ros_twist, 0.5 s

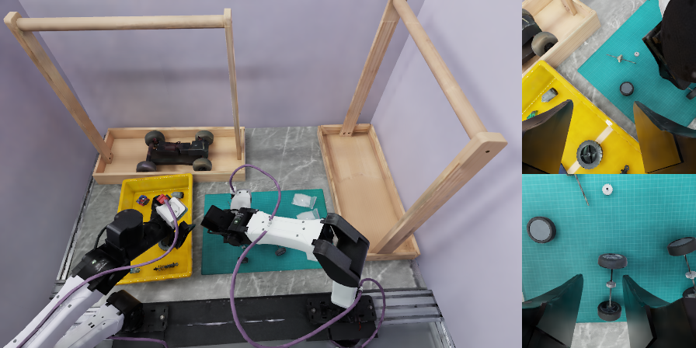R 228 -9 79, 57 -1 -82, -3 -100 0, 43. L 224 143 217, 71 -61 -36, -70 -69 -19, 66. Camera -156 -49 972, 57 -3 -82, -5 -100 1

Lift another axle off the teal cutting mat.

right_twist: {linear: {x: -0.008, y: -0.001, z: 0.000}, angular: {x: -0.01, y: 0.01, z: -0.04}}
right_gripper: {position: 0.044}
left_twist: {linear: {x: 0.000, y: -0.001, z: -0.001}, angular: {x: 0.01, y: 0.00, z: 0.00}}
left_gripper: {position: 0.066}
